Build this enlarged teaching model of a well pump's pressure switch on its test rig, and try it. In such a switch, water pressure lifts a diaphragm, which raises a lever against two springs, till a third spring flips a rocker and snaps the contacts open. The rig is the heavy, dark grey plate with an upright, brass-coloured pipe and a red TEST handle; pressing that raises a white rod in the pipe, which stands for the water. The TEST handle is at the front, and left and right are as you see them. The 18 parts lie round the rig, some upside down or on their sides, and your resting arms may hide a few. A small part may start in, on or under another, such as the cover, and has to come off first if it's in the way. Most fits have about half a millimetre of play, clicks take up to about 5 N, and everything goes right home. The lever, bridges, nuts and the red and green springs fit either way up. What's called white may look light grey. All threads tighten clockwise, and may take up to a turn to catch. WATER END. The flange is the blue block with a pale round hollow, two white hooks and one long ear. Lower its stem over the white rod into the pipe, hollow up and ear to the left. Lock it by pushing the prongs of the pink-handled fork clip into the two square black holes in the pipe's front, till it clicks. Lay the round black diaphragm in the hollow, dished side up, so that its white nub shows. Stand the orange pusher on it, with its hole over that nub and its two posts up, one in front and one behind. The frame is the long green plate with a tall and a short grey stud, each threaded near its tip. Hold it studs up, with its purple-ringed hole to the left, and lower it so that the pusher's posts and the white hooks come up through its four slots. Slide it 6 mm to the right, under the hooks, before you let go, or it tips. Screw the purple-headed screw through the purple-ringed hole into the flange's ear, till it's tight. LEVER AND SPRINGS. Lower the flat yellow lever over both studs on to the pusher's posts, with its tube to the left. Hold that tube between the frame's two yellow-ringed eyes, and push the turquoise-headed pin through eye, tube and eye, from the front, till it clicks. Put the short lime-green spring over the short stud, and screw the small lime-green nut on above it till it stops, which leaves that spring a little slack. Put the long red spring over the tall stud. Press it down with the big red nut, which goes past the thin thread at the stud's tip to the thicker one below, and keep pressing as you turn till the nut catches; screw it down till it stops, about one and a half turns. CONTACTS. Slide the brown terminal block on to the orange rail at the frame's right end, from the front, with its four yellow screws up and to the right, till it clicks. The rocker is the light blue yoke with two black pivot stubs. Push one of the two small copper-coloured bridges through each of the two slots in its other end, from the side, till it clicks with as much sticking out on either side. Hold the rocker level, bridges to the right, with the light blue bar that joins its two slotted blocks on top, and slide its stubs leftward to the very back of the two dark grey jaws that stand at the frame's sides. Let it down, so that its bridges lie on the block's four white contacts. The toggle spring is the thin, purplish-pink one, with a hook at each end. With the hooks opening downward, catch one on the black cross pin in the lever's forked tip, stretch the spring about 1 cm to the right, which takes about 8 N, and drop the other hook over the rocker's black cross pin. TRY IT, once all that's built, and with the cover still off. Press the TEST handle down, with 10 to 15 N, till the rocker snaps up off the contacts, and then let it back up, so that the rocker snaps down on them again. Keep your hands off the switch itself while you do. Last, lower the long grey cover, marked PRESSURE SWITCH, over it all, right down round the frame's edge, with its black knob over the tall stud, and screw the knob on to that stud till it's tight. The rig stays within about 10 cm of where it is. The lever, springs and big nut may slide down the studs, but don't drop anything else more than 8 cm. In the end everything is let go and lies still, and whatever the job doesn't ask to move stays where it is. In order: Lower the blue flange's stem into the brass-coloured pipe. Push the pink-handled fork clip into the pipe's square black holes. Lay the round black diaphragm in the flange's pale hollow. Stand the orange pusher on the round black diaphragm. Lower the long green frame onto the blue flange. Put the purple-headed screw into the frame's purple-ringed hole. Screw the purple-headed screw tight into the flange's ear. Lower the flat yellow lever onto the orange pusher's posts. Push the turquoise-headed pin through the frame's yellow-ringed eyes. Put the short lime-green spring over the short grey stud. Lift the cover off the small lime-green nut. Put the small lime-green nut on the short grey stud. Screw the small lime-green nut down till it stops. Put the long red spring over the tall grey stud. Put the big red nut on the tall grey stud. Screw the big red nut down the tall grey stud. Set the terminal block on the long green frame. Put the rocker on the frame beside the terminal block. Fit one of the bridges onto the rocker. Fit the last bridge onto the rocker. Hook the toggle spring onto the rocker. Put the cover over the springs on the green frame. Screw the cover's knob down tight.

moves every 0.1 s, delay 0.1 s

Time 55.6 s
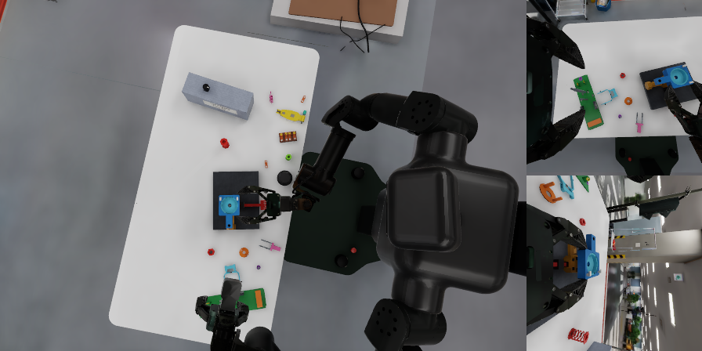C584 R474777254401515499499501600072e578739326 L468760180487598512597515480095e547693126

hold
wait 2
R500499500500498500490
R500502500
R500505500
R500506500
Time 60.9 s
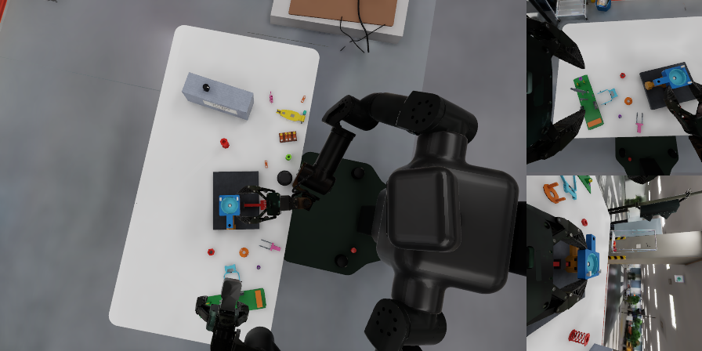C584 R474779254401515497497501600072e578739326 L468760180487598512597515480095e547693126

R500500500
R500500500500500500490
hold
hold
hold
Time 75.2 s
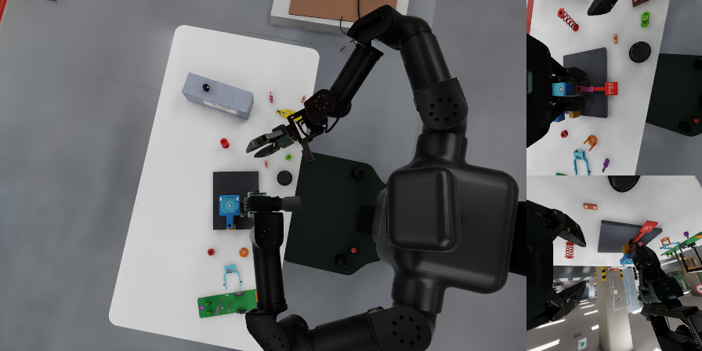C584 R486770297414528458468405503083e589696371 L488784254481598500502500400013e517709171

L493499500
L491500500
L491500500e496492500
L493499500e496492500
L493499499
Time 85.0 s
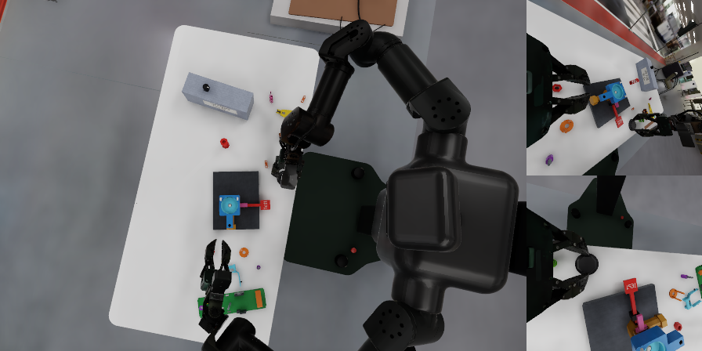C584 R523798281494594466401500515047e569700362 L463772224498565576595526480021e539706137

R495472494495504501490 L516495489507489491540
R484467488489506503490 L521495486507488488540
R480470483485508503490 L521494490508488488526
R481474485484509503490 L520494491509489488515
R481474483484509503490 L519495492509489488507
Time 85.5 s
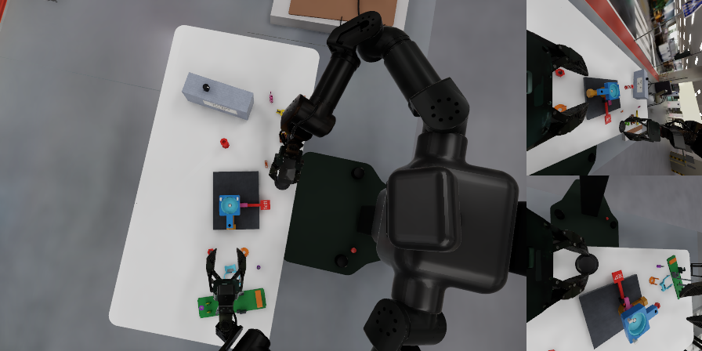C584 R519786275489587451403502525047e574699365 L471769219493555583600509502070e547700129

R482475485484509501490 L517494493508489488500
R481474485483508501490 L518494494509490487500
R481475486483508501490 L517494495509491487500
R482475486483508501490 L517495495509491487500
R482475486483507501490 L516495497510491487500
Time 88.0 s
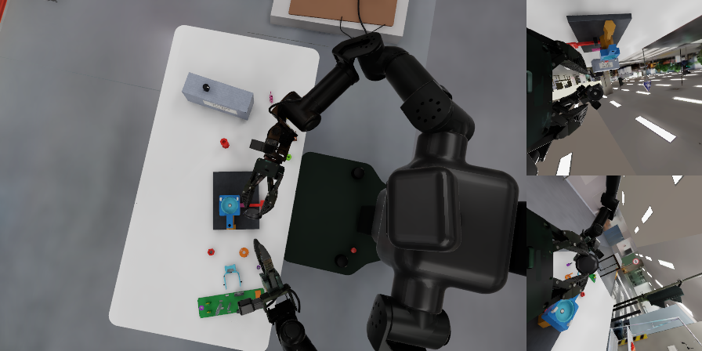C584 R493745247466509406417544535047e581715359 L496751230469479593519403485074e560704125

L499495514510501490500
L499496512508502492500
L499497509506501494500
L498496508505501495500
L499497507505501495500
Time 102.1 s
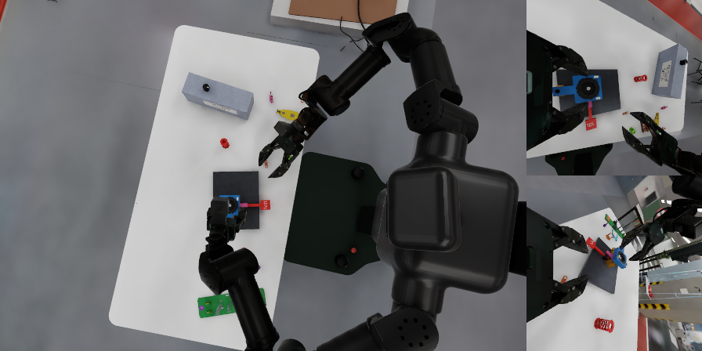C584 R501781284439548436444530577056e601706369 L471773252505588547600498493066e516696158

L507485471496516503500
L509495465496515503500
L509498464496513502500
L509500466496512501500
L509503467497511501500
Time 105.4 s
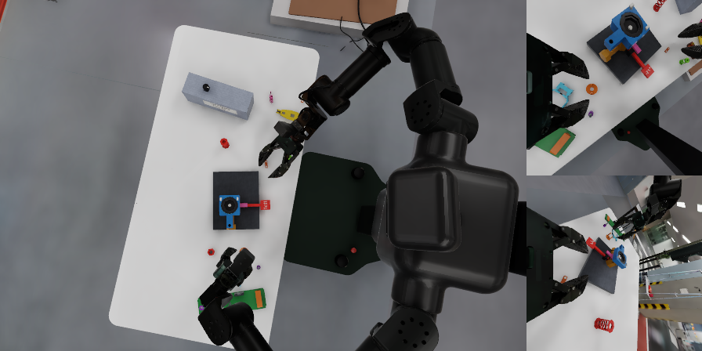C584 R501781284439548436444530577056e601706369 L482789209522594525575500434052e528692140

L502507502
L502506501
L502507502
L502507503
L502507502
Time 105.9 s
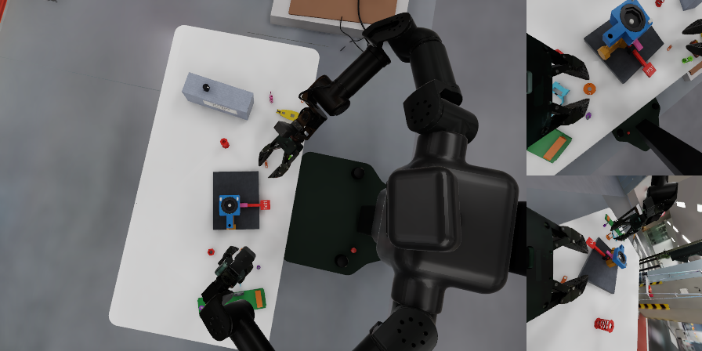C584 R501781284439548436444530577056e601706369 L483792210523594525575500434049e527694142

L501505501
L501502500
hold
hold
hold
L500500500500500500460
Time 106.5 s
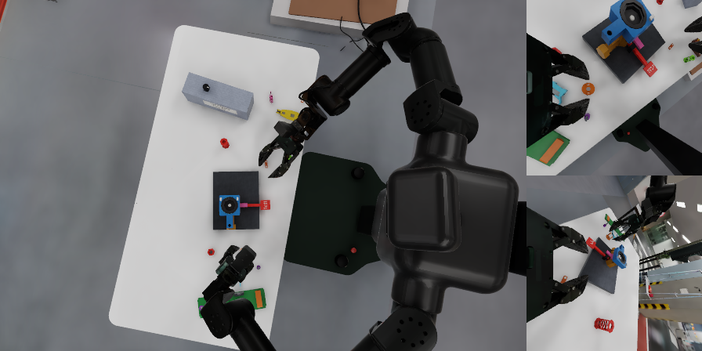C584 R501781284439548436444530577056e601706369 L483794210523594525575500434049e527695142

L500500500500500500460
L500500500500500500461
L500500500500500500470
L500500500500500500470
L500500500500500500470
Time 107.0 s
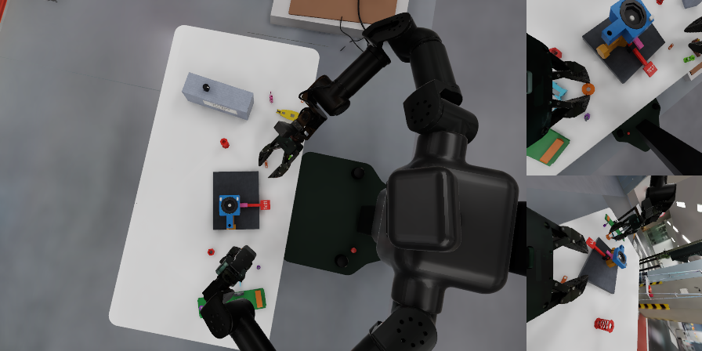C584 R501781284439548436444530577056e601706369 L483794210523594525575500434031e527695142

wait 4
L500483501500498501490
L499465503500497501490
L495452512500493501490
L493449519500489501490
L493453527500488502490
L490457533500487502490
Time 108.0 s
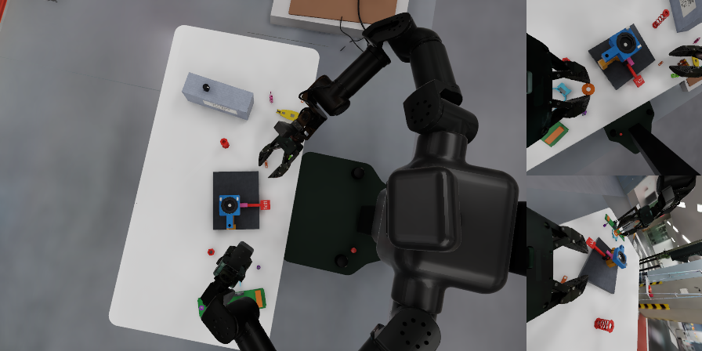C584 R501781284439548436444530577056e601706369 L482776214519595527584499446031e527689139

L491468536500488501490
L490476535500490501490
L492482532501491501490e487506519
L491486533501490501490e487509522
L493492536501489500490
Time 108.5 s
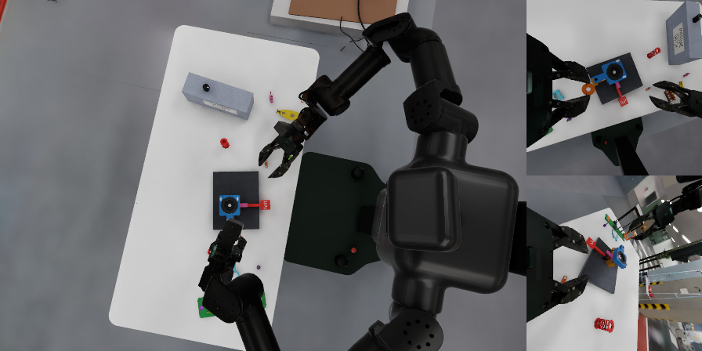C584 R501781284439548436444530577056e601706369 L477764230511595529594499466031e521688147

L493493534501490500490
L492497532501488500490
L491500531501487501490
L495501526501491500490
L495502521502491499490
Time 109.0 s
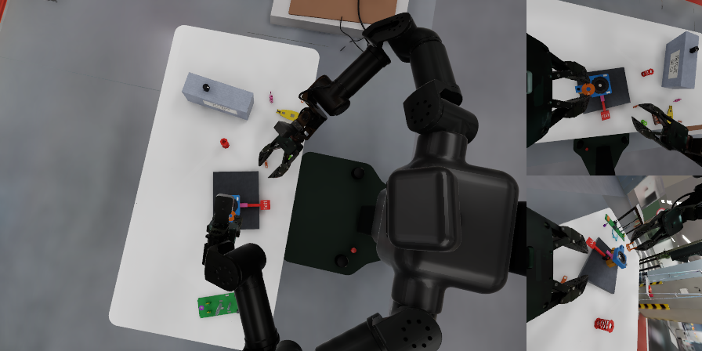C584 R501781284439548436444530577056e601706369 L473763245504595531599500485031e514692160

L494504518502489500490
L497504515501490500490
L499502511501494499490
L499504506501497499490
L499506502
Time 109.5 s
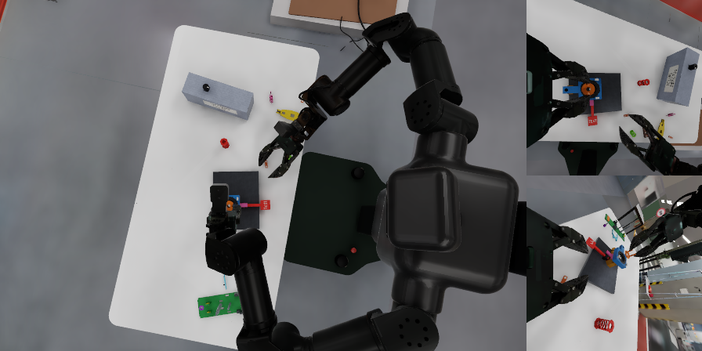C584 R501781284439548436444530577056e601706369 L471765254500594533600500501031e512697169

L500507501
L499506501
L499507501501499500490
L500507501
L500504501
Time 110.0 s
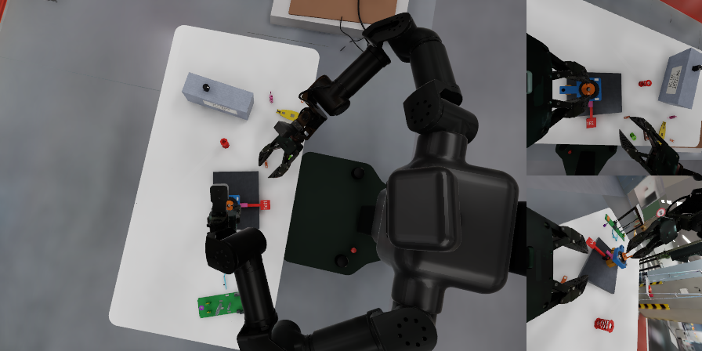C584 R501781284439548436444530577056e601706369 L471768254499594533600500502031e513700169

L499500502
L498499502
L499499501
hold
hold
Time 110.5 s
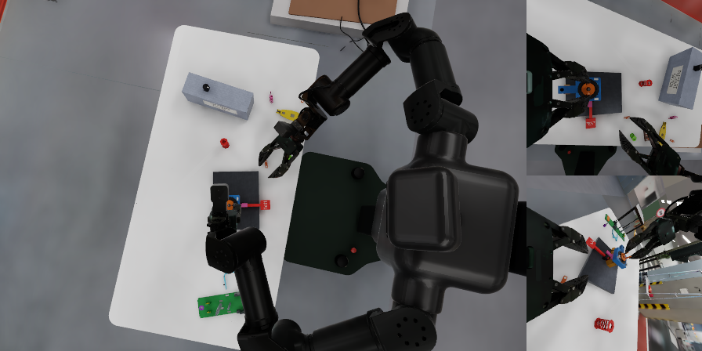C584 R501781284439548436444530577056e601706369 L471769254499594534600500502031e513700169

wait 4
L501501500
L500502500
L500503499
L500504499
L500505499
L499504500
L499502500
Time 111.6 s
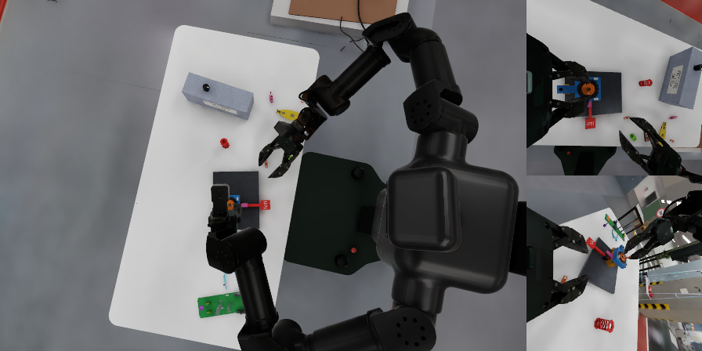C584 R501781284439548436444530577056e601706369 L471771254499594534600500502031e514701169

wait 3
L500503500
L500505499
L501505499
L501505500500499500490
L500506500
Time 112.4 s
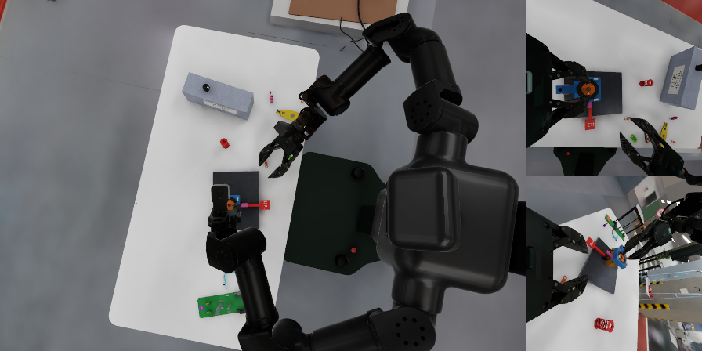C584 R501781284439548436444530577056e601706369 L471772254499594534600500503031e514702169

L500505500
L500502500
L500500500
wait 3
L500500500500500500540
L500500500500500500540
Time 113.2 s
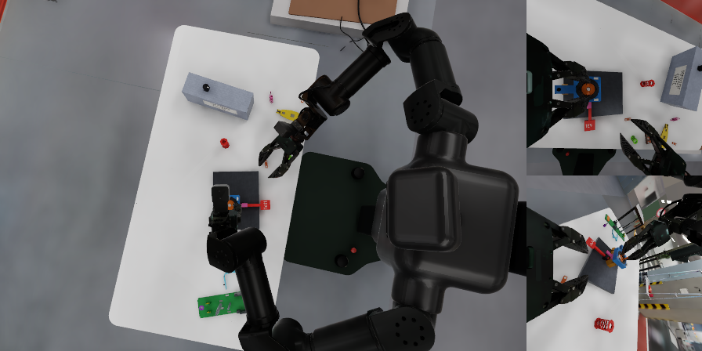C584 R501781284439548436444530577056e601706369 L471773254499594534600500503033e514703169

L500500500500500500540
L500500500500500500533
L500500500500500500519
L500500500500500500511
hold
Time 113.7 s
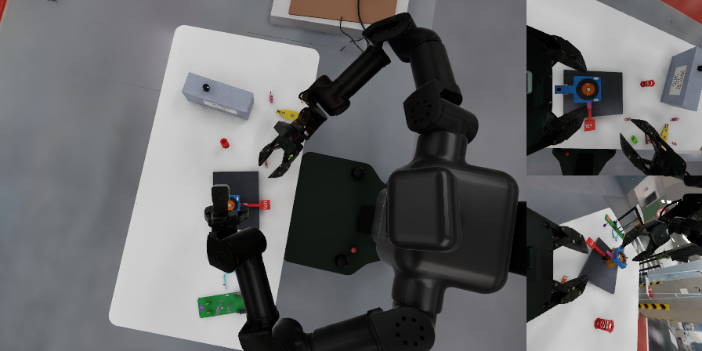C584 R501781284439548436444530577056e601706369 L471773254499594534600500503082e514702169

hold
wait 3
R498499502505499505500 L500488492500502500500
R496498505511498510500 L500475483499503501500
R499498501507498506500 L498480488
R499498500506498505500 L501495483499508502500
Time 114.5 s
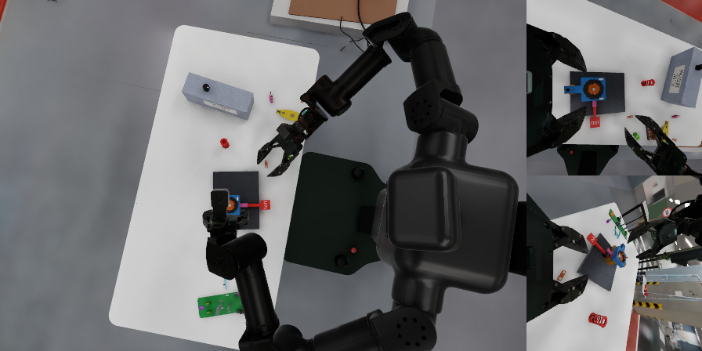C584 R500781285436548440441519578056e601705369 L471769251499594533600500501085e514700166

R497497503510498509500 L503505470497515502500
R498497502508498507500 L499505471497511503500
R498498502507498506500 L501505473497511502500
R496498504511498508500 L503505469497515502500
R498498502508498506500 L501504472497511502500
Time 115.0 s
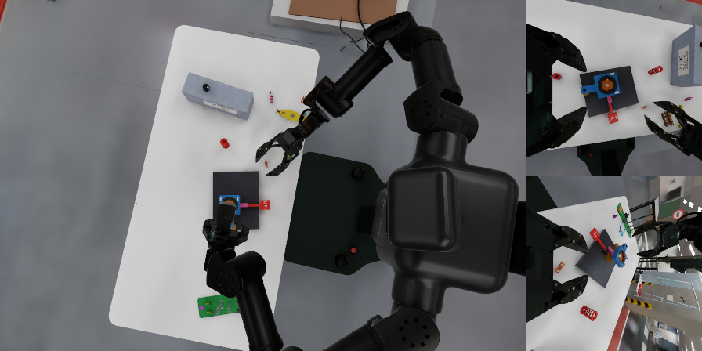C584 R499780287432548445437498577056e601705369 L472770238502595530598504479085e518694155

R498496501508498506500 L502505473497511502500
R497497504511498508500 L502505469497515502500
R498497501508498506500 L501505472497510501500
R498498502509498506500 L500505472498510501500
R496497504512497508500 L502505468498515502500
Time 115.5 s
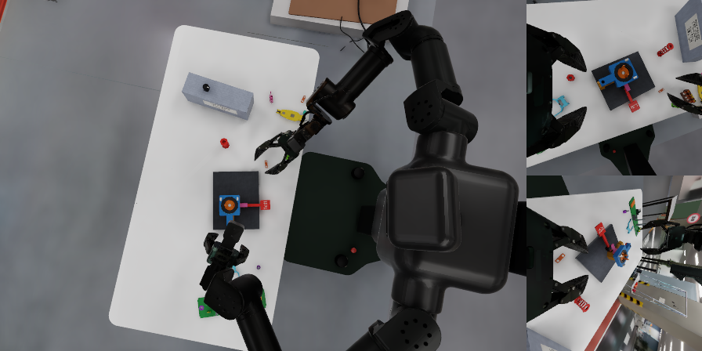C584 R497779289427548451436477573056e601704370 L473773224505597525590506458085e523690145

R498497502508498506500 L499505470497510501500
R498498502508498505500 L500505472497510501500
R497498504512498507500 L500505467498514501500
R497496502509498506500 L500505470498510500500
R498497500508498505500 L499505471498510501500
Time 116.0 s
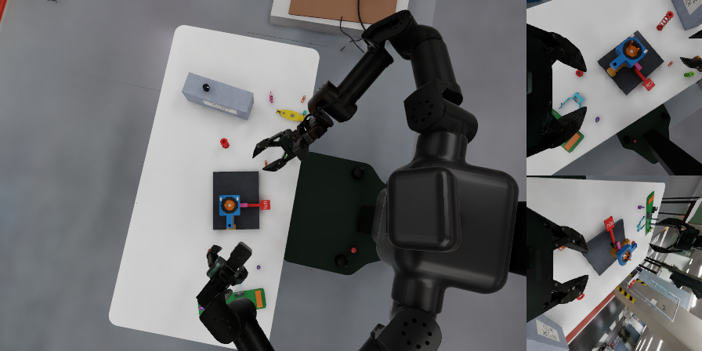C584 R495778291423548458437456564056e601704370 L474775209509598520578506437085e528688139

R497498503512498506500 L501506467498515501500
R498497500509498505500 L500505470497510500500
R499497496502499502500 L499504471498510500500
R500499497 L500505468498515501500
R500499498 L499505470498510501500e505504497
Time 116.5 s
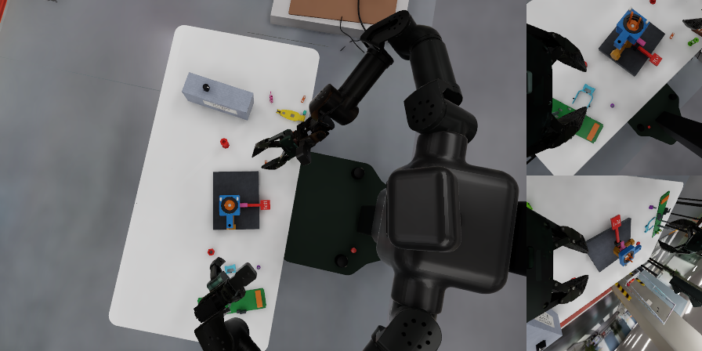C584 R494777293420547462440444556056e600704370 L475778195512598515560505420085e530687136

R500499498 L500504472498510500500e503505499
R500499498 L501506467498514499500
L499505472498510500500
L499505474499510500500
L501504473499513499500
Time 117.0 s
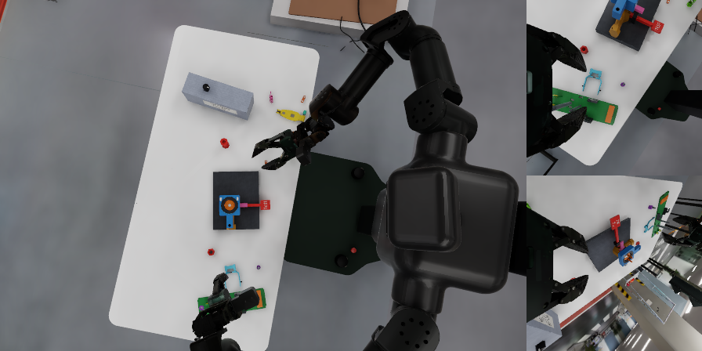C584 R494777292421547462440444556056e600704370 L476781181514599509541502409085e531688136

L499504473499510499500
L498502487500505500500
L498501488499504500500
L499501488499506500500
L499502487499505500500
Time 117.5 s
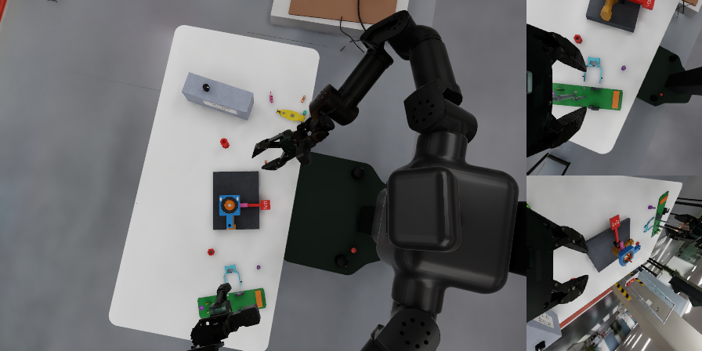C584 R494777292421547462440444556056e600704370 L476783171517598506526501404085e529689138

L499501489500505500500
L499500491500504500500
L498500492500503500500
L499500493500503500500
L499500493499503500500
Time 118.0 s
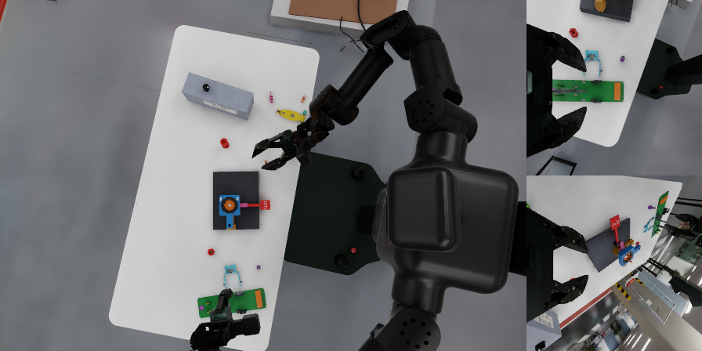C584 R494777292421547462440444556056e600704370 L476784166518598504519501402085e528689139

L498500494500503500500
L498499498
L498498499
L498498500
L498498500
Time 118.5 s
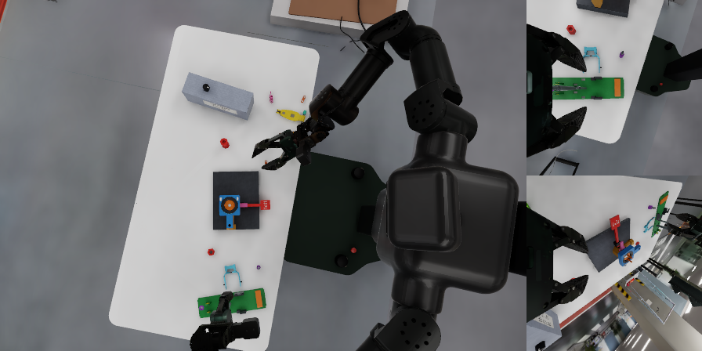C584 R494777292421547462440444556056e600704370 L476784164518598503516500401085e527689140

L498498500
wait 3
L501512501
L503521502
L505519502
L504515501
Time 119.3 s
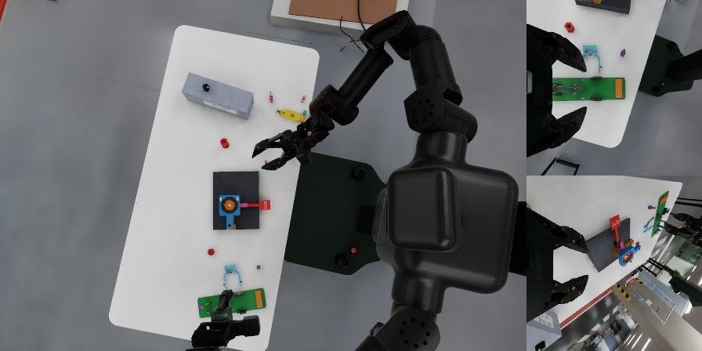C584 R494777292421547462440444556056e600704370 L476789165517598503515501401085e526691141

L503515501
L504514500500500500500
L503511500
L503508501
L502507502
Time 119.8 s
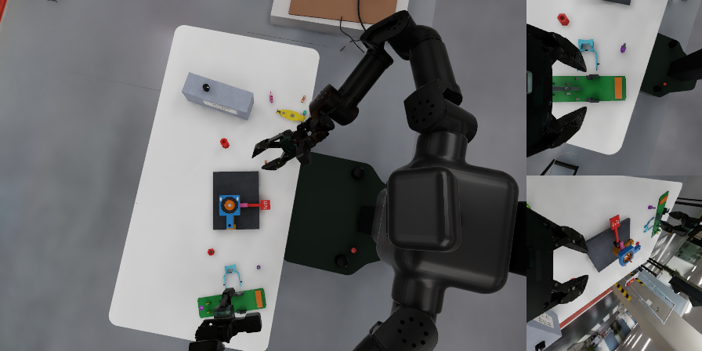C584 R494777292421547462440444556056e600704370 L477794165517598503516501401085e526693142

L502508501
L503509500
L503509500
L502506500
L502503500
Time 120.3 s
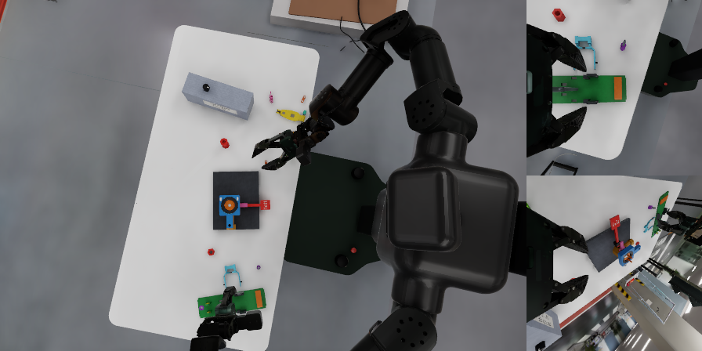C584 R494777292421547462440444556056e600704370 L478798165517598503515501401085e526694143

L501502500
L501501500
hold
L502501500
L502501500
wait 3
L500500500499500500460
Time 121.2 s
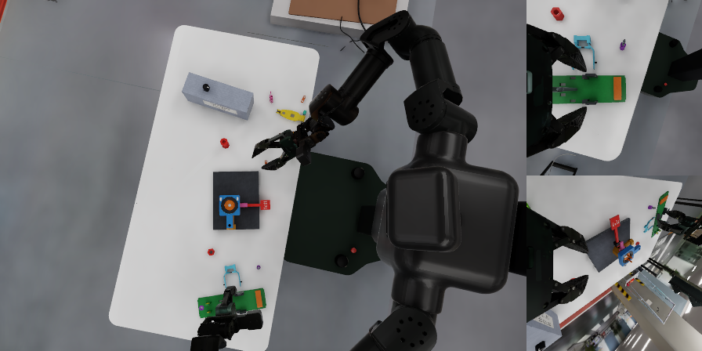C584 R494777292421547462440444556056e600704370 L478799165517598504516501401085e526695143

L500500500499500500460
L500500500500500500460
L500501500500500500460
L500500500500500500460
L500500500500500500460
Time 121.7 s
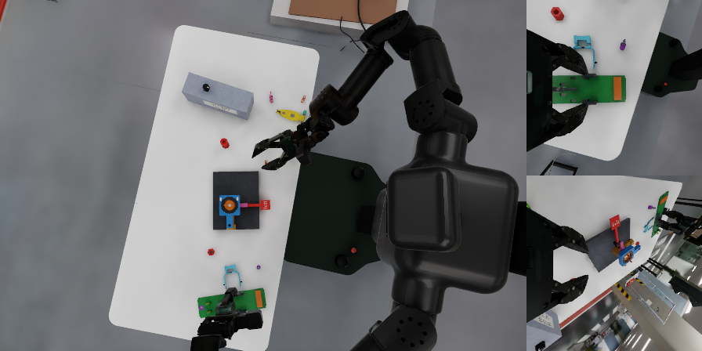C584 R494777292421547462440444556056e600704370 L478799165517598503516500401069e526695143

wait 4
L500480503500496501490
L500460507499493501490
L497452519499488502490
L495452532500483503490
L497457541500483502490
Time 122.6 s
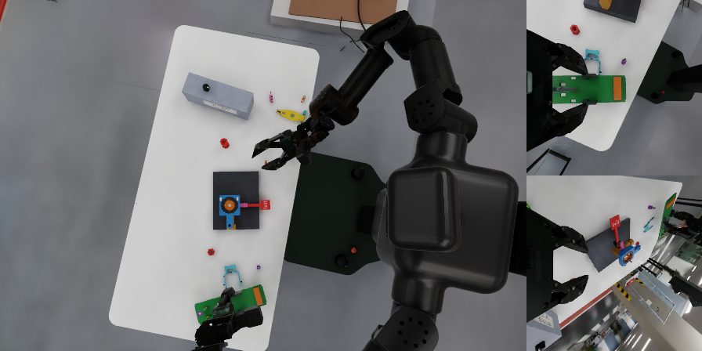C584 R494777292421547462440444556056e600704370 L478786168516599503528499404069e531690136

L497461546500483502490
L498471544501487502490
L498479537501490502490
L498482534500490501490
L499486525500495501490
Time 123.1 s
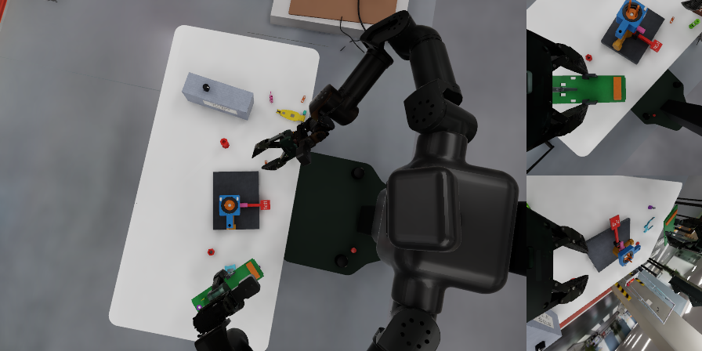C584 R494777292421547462440444556056e600704370 L476770190512599507557499418069e533686133

L498489525500495501490e494506507
L497489530500491500490e491508510
L499488539501491500490
L500491526500494501490
L500492526501495501490
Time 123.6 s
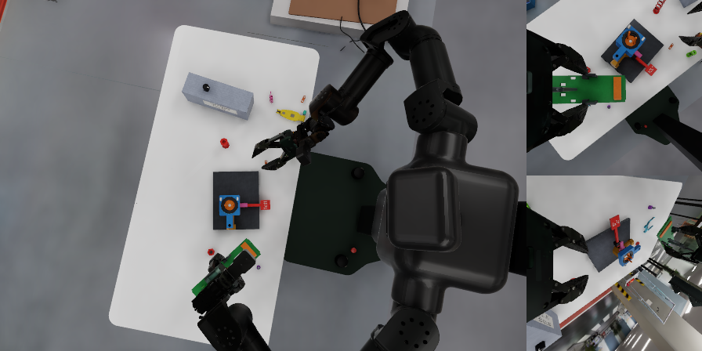C584 R494777292421547462440444556056e600704370 L475765204510599508569499427069e528688138

L498492531501492500490
L498491538501491500490
L499492526500494501490
L499493526500494501490
L498494532500491500490
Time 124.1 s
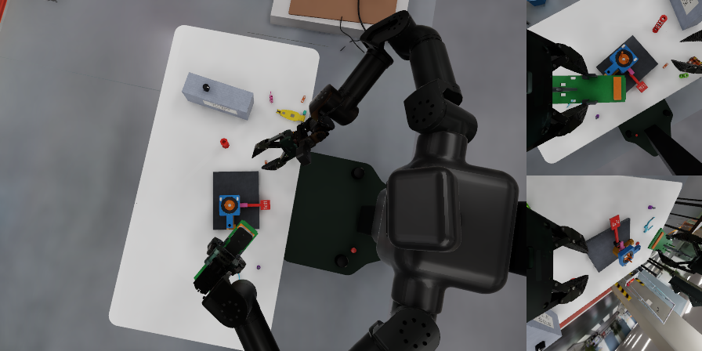C584 R494777292421547462440444556056e600704370 L474763218508599510579500438069e523690146

L499494539501492500490
L499495525501495500490
L498497524500493500490
L497497531500490501490
L499497538501491500490
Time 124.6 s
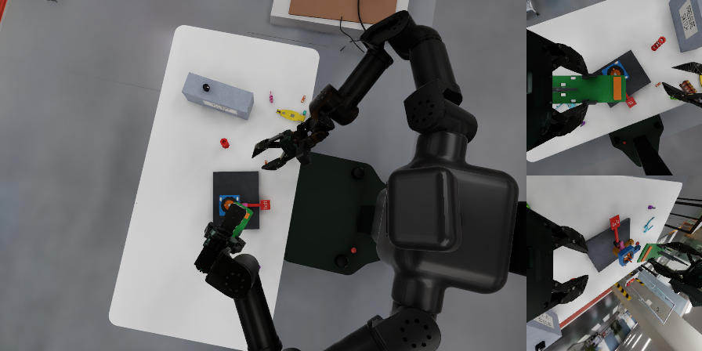C584 R494777292421547462440444556056e600704370 L473762231506599511587500450069e517693155

L498498524501493500490
L497498524500492500490
L497499532500489500490e489499532
L499499539501489500490
L498499522501493500490
